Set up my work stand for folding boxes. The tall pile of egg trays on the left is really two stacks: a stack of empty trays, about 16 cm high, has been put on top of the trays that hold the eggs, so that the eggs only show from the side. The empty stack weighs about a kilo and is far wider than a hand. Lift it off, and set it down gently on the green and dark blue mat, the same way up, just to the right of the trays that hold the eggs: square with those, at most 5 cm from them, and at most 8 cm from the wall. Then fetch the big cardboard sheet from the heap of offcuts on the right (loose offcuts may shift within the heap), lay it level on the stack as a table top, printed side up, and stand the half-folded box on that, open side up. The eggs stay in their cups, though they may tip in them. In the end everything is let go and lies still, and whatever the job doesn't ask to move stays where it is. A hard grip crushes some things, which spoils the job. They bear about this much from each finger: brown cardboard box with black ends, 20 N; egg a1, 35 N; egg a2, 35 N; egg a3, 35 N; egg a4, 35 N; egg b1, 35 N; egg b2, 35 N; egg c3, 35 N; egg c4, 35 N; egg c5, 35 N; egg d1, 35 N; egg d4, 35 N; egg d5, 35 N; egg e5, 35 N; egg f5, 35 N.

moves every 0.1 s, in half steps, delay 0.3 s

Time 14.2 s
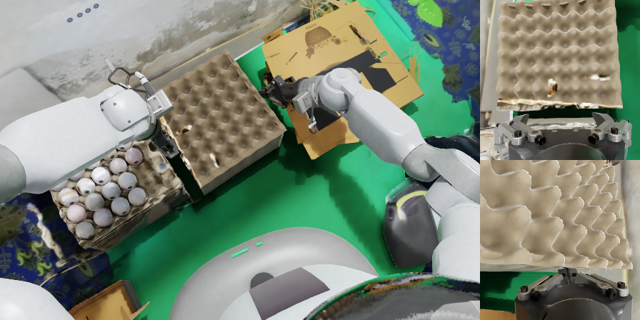C574 R509782381434569530460435564000e603695288 L452743336509597523557514419097e415603267

R484500485 L502492490
R485502488 L499490491
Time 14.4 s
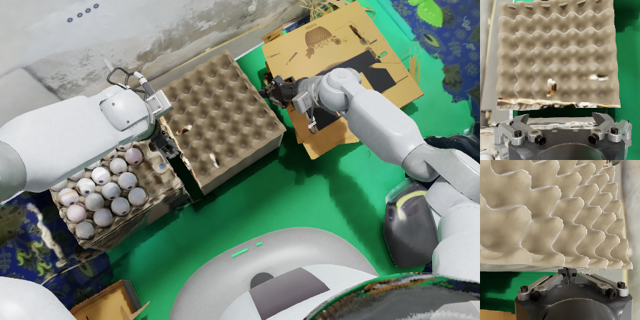C574 R509782381434569530460435564000e603695288 L452742336508597523557515419097e416601267

R487502489 L500494494e512482503
R487502489 L500498496e515484506
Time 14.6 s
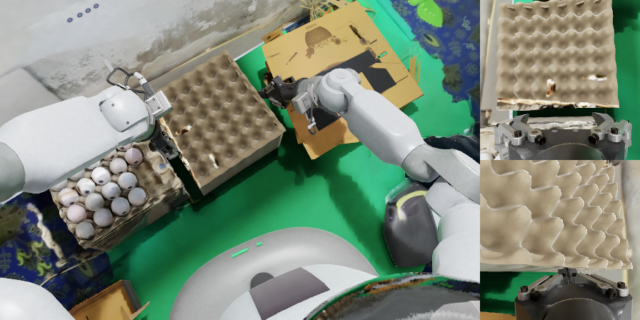C574 R508782381434569529460435564000e603695288 L452741335508597523557515419097e416600267

R487502489
R489502489
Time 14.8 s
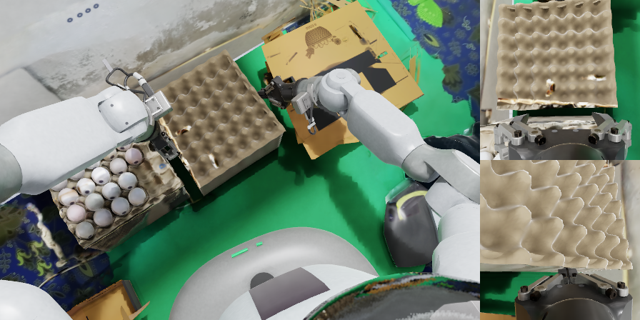C574 R508782381434569529460435564000e603695288 L452740335508597523557514419097e417599267

R494500493
R495500496
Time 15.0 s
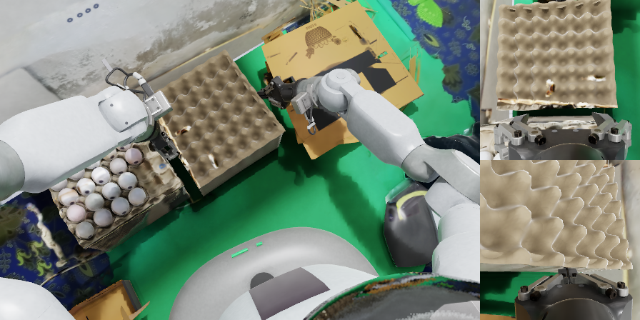C574 R508782380434569529460435564000e603695288 L451740334508597523557514419097e417598267

R497500497
R497500497
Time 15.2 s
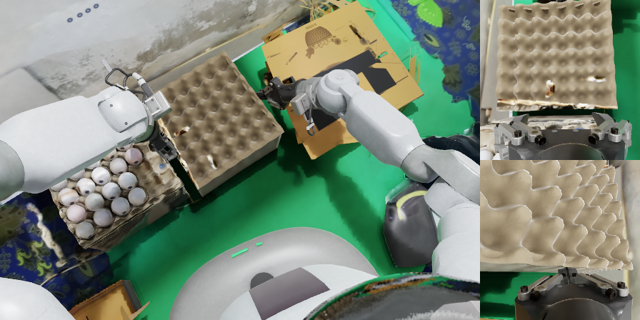C574 R507783380434569529459435564000e602695288 L452740334508597523557514419097e418598267

R497500497
R516488502 L493500480498492499500
R536478508 L486500460496482499500
R561446509506500502500 L473502427494468498489
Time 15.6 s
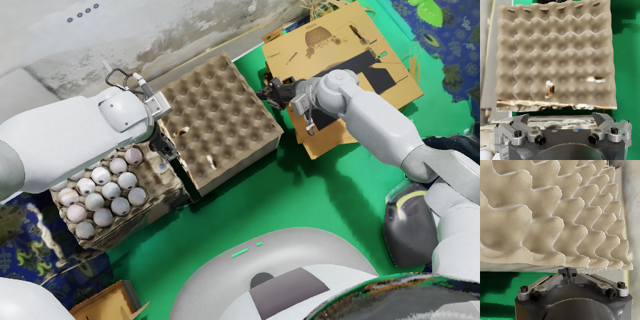C574 R507782379434569529459435564000e603695288 L452740334508597523557514419097e417598267

R581420508510504502500 L468502406493460497489
R594420500513504501514 L469504393489460496485e472476457
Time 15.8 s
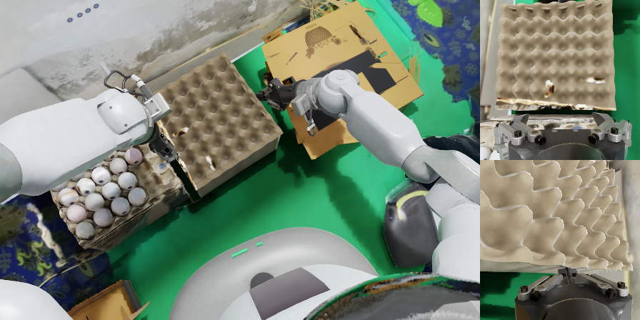C574 R508781378433569527459435564000e605694287 L450740331507597522562513423097e415597264

R595426499513504501505 L470504396489460496490e481472460
R605454490514506501506 L465502398492460499487
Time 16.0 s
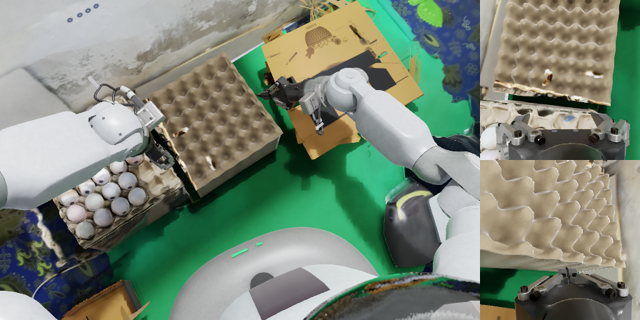C574 R514774377432567529460433563000e613692285 L446740322504598521574511434088e411596260

R612474484516506502500 L466502394491458496491
R619496471514504501509 L473502395491458496488
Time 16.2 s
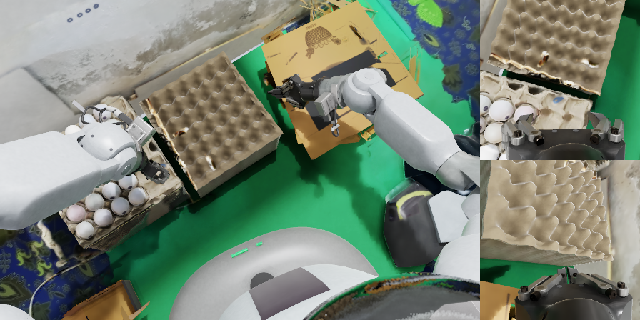C574 R522767375431565531461430561006e622688280 L443740312503598518583508445080e408594255

R620496474514504501507 L468502400491458496491e475486447
R622500475515504500510e557452447 L471502398491460496487e478484446
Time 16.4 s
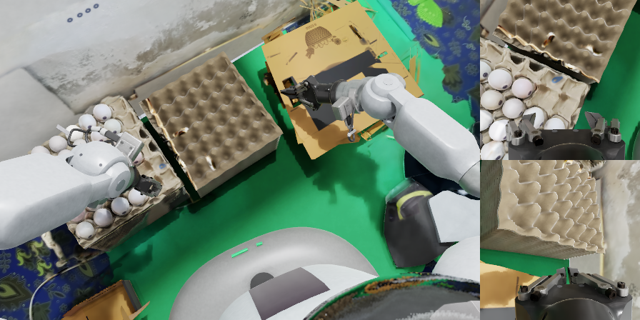C574 R532765371430562536464426557006e630683275 L439741301501599516591506459072e404593249

R620500474517504500507e549454451 L464502400492460499491
R617500475516506502511 L469502398491458496488
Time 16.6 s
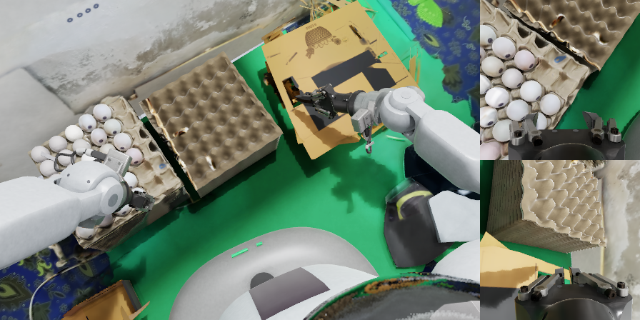C574 R542765367429558539466423554011e637678269 L436741291500599512597503474065e401592243

R620504474515504500508 L469502398491458494492
R620504474515504500511 L468502401493458497488
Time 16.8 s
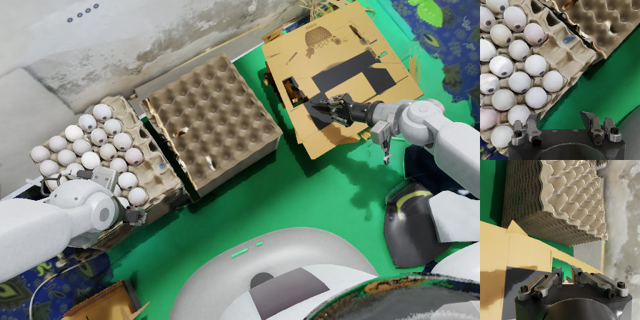C574 R553766363428555543468419550017e642674264 L431741281498600510599503489058e398591236

R620504474515504500508 L468504400491458496491
R621506472515504500517 L476520413491462494488
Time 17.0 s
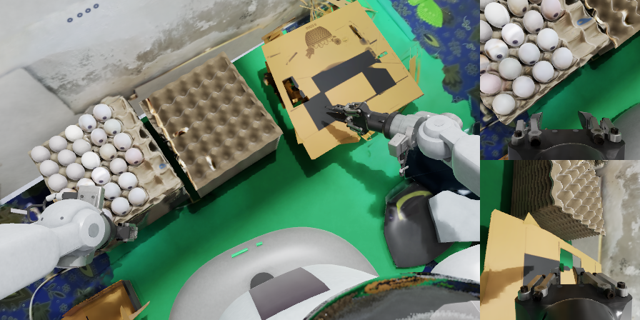C574 R563766359428551546470416546024e646669260 L428741271498600506600501505051e395591228

R621506472514504501514 L478538425493464497492
R614514482513504501509 L482564441494472500495
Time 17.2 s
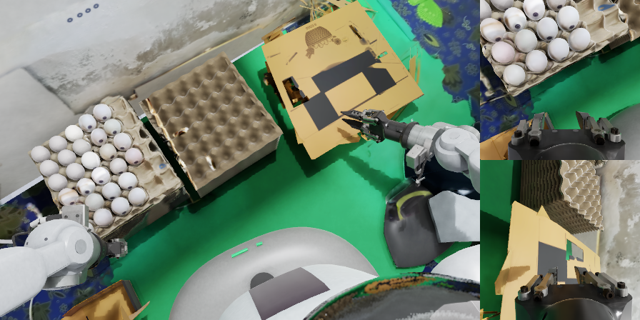C574 R574767354427548549472414542030e649665257 L424741260499600503598501520044e392592220

R608522493513506499500 L488586454496478499500
R593542515513506501500 L493610469496482499500e474600516
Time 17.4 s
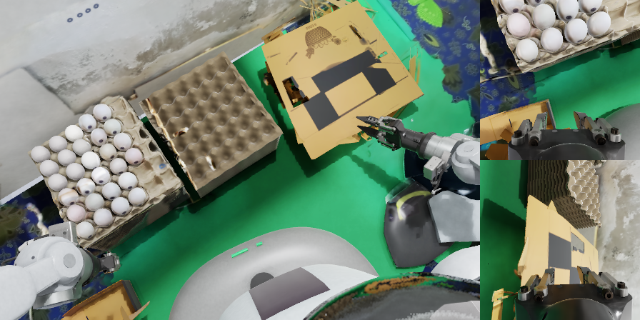C574 R584767350426543552474411538041e650663255 L422745253500600500594500533037e390594215

R580562531513504501500 L497624481496484499500e482612536
R565564547511506500500 L494614489497486501500
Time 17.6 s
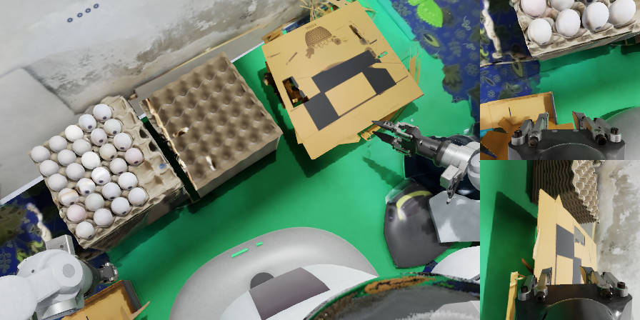C574 R594769349427540555476409534043e649666254 L421753248500600499591500541036e388602215

R557568546507506498500 L495598491497490501500
R543548538505506498500 L496570494498494499500
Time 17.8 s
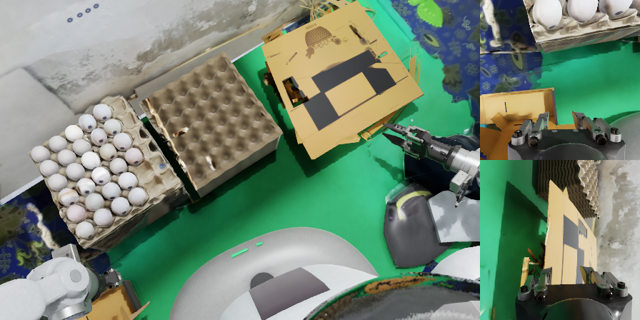C574 R601774351426536556477407529043e644673255 L422766245501600498589500546036e386612218

R537538527503506499500 L494550493
R525518512e465520540 L496526500
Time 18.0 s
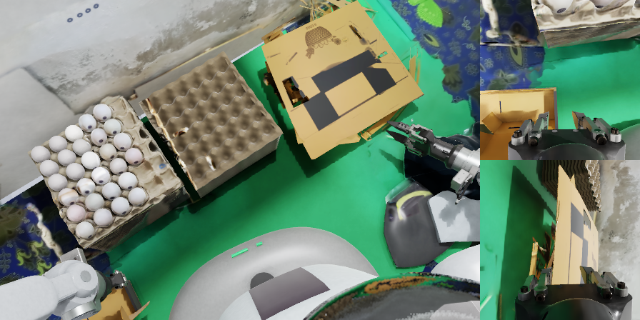C574 R605780356426534558478406527043e637682260 L422776244501600497587501550036e386620223

R518508509e492500516 L497508501
R515504500 L498500506e497504490
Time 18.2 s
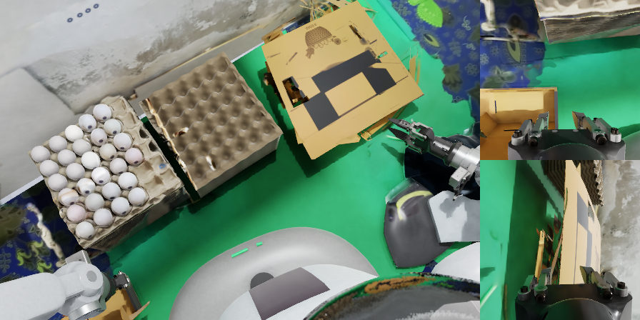C574 R607784358426533559479406526043e631687266 L421781244501600496586501551036e387624226

R513494510 Le497504490
R512494509
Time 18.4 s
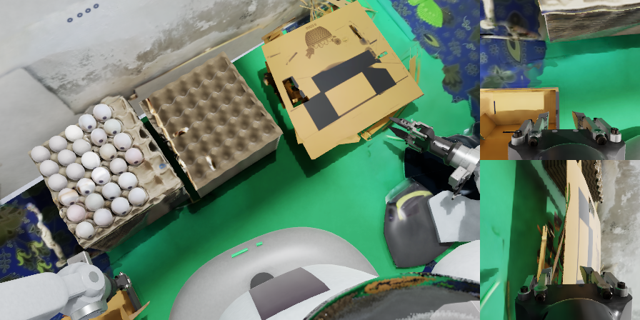C574 R607785358427533559480406527043e628688268 L421782243501600496586501551036e387625227

R510494508
R508494507
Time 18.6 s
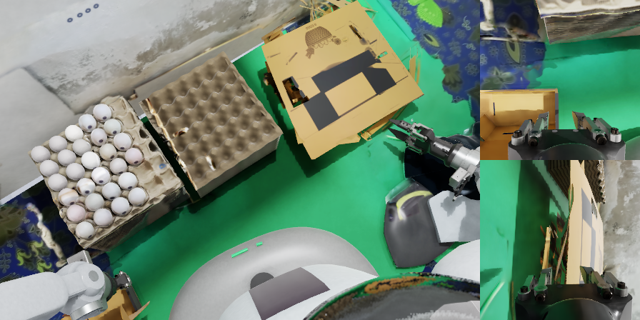C574 R608785358427533560479406527043e628688269 L421782244501600496586501551036e386625226

R505496504
hold
